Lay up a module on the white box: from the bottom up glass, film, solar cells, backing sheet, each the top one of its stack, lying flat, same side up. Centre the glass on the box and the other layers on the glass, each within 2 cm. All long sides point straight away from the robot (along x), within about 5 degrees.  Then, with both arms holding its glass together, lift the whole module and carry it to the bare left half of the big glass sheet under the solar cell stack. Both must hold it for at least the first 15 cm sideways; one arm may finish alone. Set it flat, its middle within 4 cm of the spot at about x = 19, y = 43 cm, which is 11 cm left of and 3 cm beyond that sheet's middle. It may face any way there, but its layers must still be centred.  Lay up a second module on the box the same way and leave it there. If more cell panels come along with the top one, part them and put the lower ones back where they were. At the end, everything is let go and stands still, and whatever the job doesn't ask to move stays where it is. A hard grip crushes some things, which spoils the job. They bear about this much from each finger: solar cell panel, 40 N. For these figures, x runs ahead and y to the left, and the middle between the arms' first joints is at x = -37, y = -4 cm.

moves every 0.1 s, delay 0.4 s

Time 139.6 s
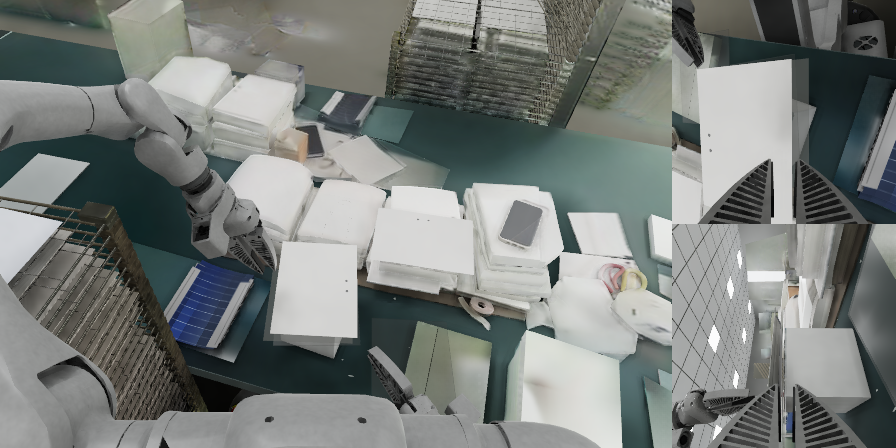C547 R523711360448501586499600498013e563663221 L470691395539592497408539507021e415562340

L506479479515523519500
L505482479515523518500
L504489480515524517500
L504494481516524516500
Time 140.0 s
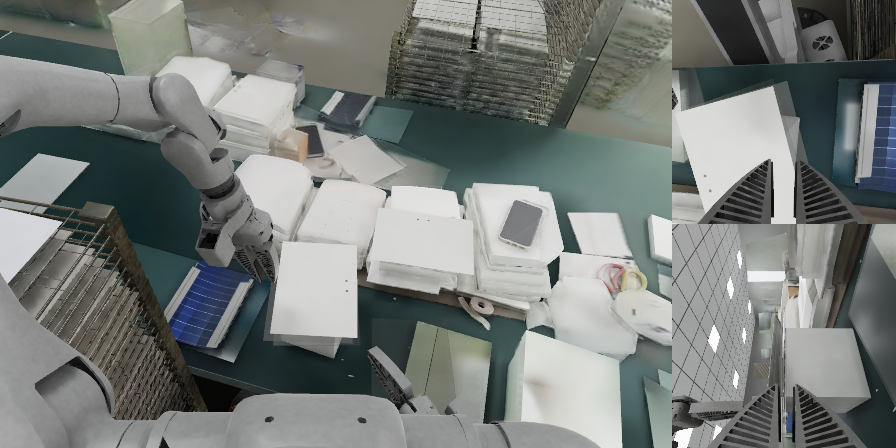C547 R523711360448501586499600498013e563663221 L471687385517599501408515536021e422552335

L504502481516524515496
L504507482516525515500
L504515482515525514500
L505521482515526513500
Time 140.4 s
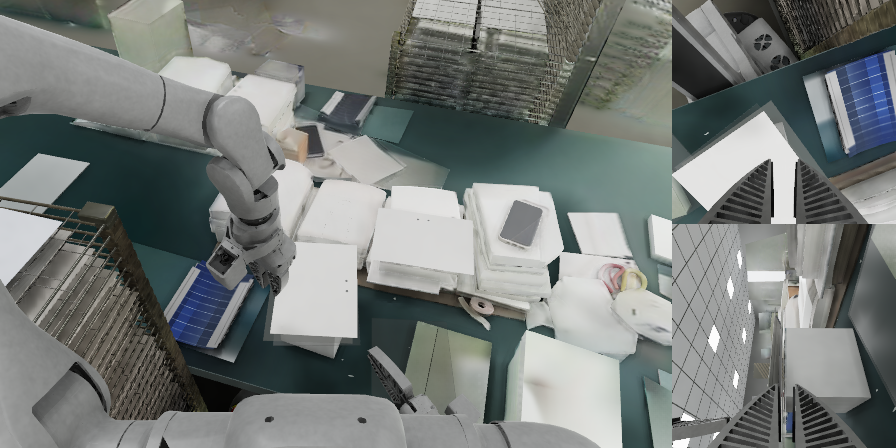C547 R523711360448501586499600498013e563663221 L474683377498599517422488562021e432541326

L505528481515526512500
L505534480515526511500
L505537480513524509500
L505538480510521508500
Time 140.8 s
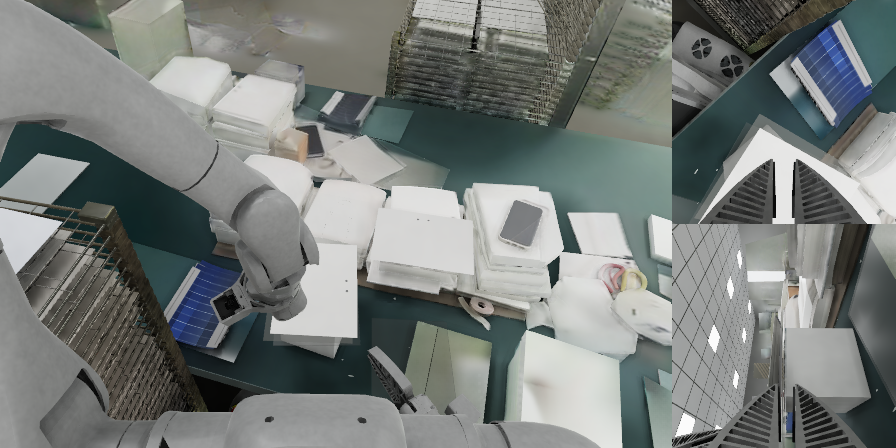C547 R523711360448501586499600498013e563663221 L477687369489589544458456579017e450539321

L502529484507515506500
L501520488504510504500
L501510494501505501500e509518510
L501504498e498507509
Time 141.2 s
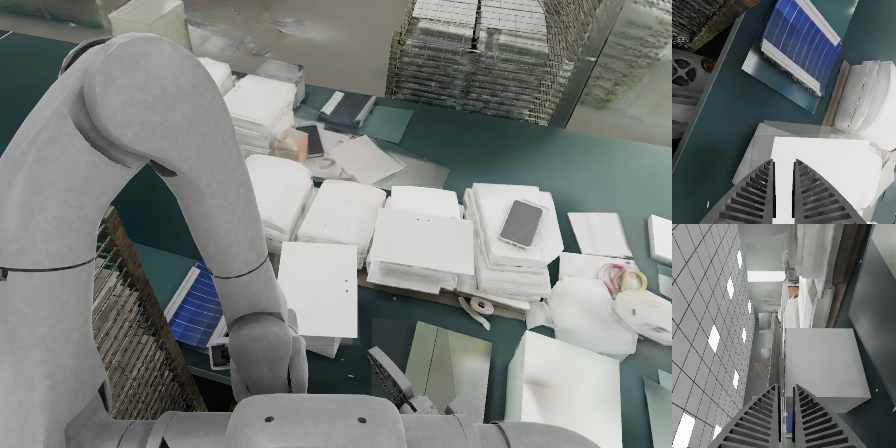C547 R523711360448501586499600498013e563663221 L479698364495578563488437577017e470548326

hold
hold
hold
Re515497499
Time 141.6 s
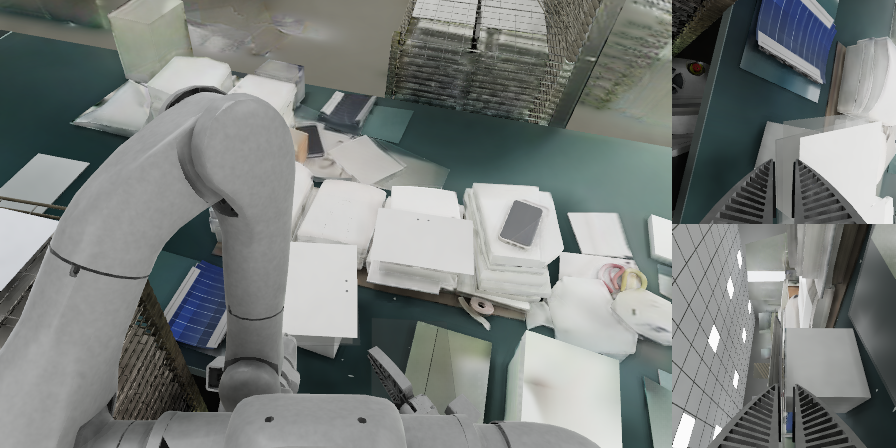C547 R523711360448501586499600498013e563663221 L479705360500574567500433574017e483560329

Re530494500
R503501499e537492501
R501502498e538491504
R501502499e541491507
R501502499e544490510
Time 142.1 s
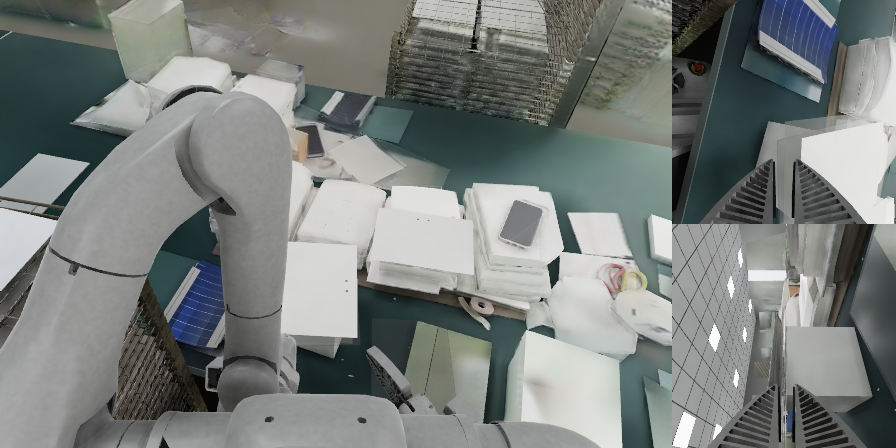C547 R523711361448501586499600499013e567663221 L479705360500574567500433574017e482560329

R501502499e546489514
R502502499e546489517
R502504499e546489521
R502505499e545488524
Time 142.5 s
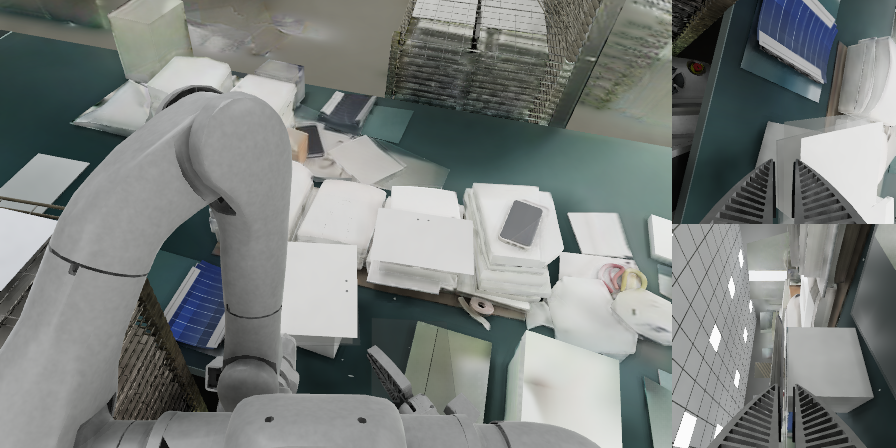C547 R523711360448501585499600498013e579660222 L479705360500574567500433574017e482560329

R504504499e543488527
R504505499e541488529
R504506498e539488532
R505505499e538488535
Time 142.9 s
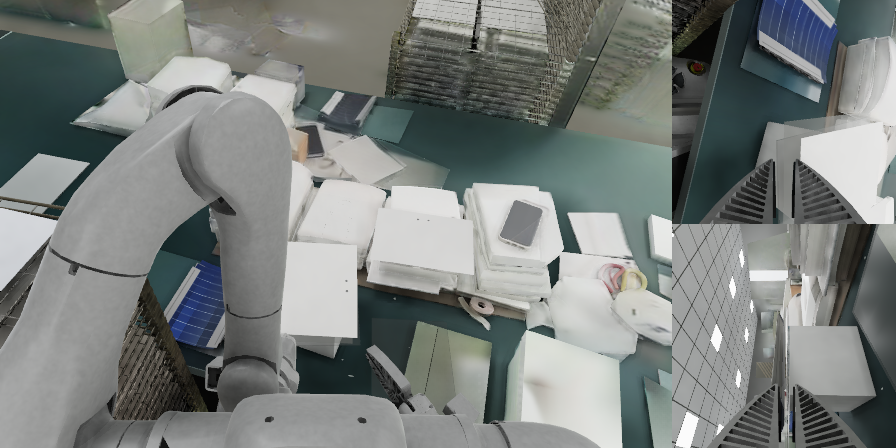C547 R522710361448500585498600499013e591657227 L479705360500574567500433574017e482560329

R505505499e535488537
R506506499e533489540
R508506499e530489542
R509505501500501497500
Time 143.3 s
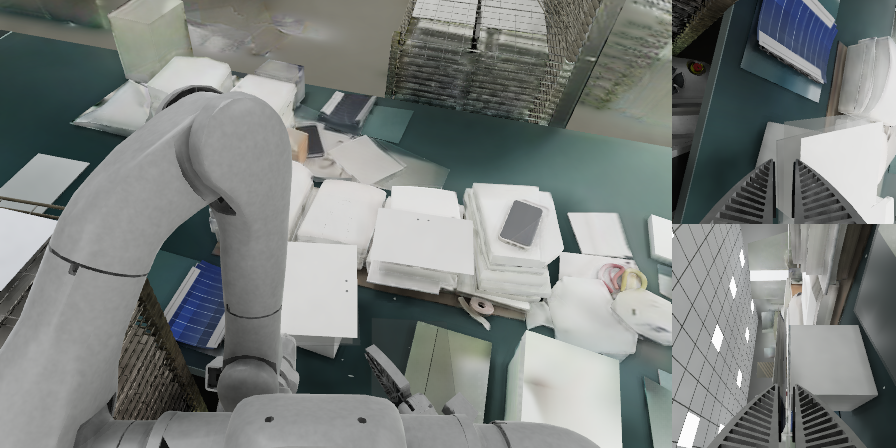C547 R522710360448500585497600499013e603654237 L479705361500574567500433574017e482560329

R510505500500501497500
R507509494
R505508495
R502505497
